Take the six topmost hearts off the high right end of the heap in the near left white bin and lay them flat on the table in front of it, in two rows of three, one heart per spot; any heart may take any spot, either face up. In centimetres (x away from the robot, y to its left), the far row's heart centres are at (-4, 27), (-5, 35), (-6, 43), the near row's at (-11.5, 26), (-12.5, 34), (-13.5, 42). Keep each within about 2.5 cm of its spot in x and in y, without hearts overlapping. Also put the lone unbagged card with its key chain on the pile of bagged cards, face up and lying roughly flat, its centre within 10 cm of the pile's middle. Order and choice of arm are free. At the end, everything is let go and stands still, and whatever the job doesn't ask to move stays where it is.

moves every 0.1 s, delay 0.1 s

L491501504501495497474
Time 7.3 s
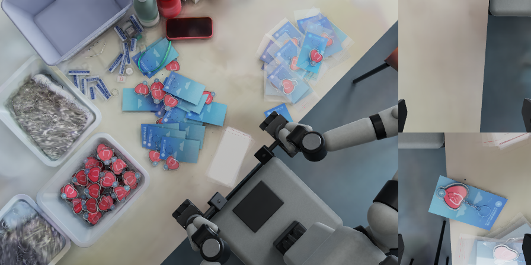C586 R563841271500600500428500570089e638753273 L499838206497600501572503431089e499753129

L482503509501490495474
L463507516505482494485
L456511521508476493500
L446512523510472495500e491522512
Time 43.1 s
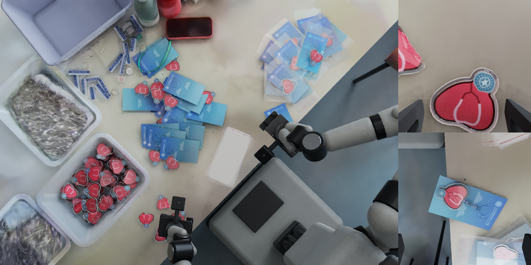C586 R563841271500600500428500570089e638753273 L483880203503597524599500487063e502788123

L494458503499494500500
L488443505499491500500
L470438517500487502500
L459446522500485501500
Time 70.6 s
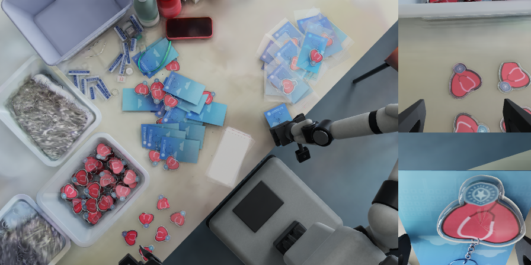C586 R573875282487597522410498456079e635758273 L450850179452573548572501569060e537815107

R506476520
R506489515
R502496509
R499499504
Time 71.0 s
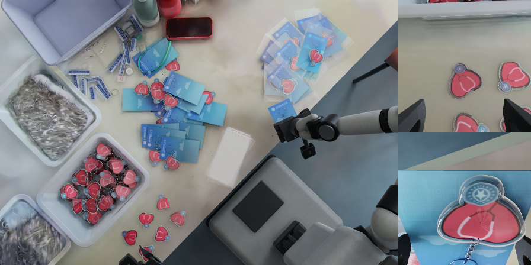C586 R575868285489597522410500456079e639752270 L450850179452573548572501569060e537815107

R499499504
R499499503
R499499504
R499499503
R499500502
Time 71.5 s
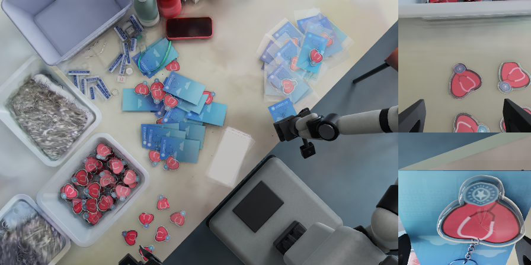C586 R575867285489597522410500457079e639752270 L450850179452573548572501569060e537815107

hold
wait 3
R503500511
R506500521
R510499538
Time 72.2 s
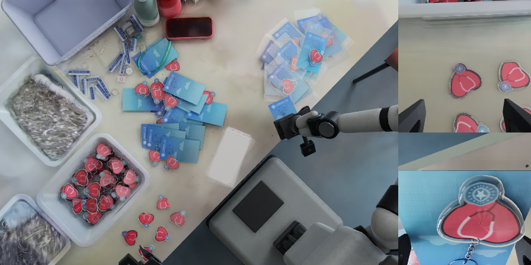C586 R575867290489597523410500457079e638751271 L450850179452573548572501569060e537815107

R513499546
R515499553
R514499551
R513501548
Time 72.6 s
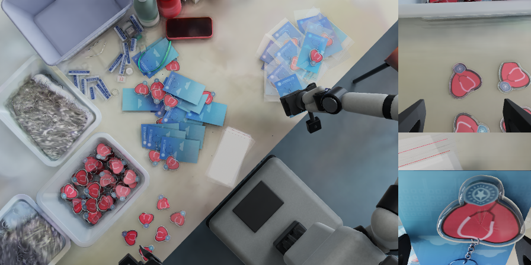C586 R581866308489597523409500458079e637751271 L450850179452573548572501569060e537815107

R512502548
R513502548
R512502547
R511508544
